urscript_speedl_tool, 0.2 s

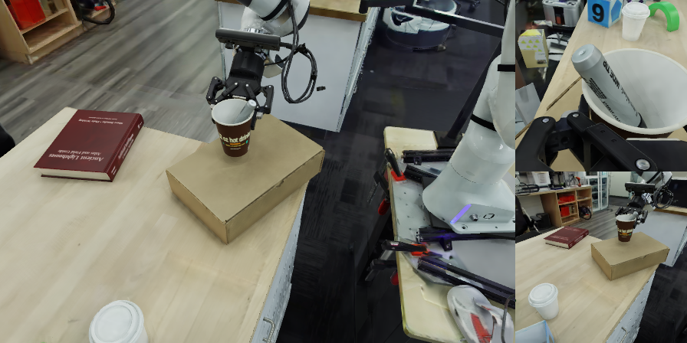R -53 457 573, -21 45 -87, -97 -2 23, 81. Camera 640, 0 73 69, 100 0 0

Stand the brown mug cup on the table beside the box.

speedl(in_tool([-0.002, 0.002, 0.001, 0.01, -0.01, 0.02]), a=5)
rq_move(20)
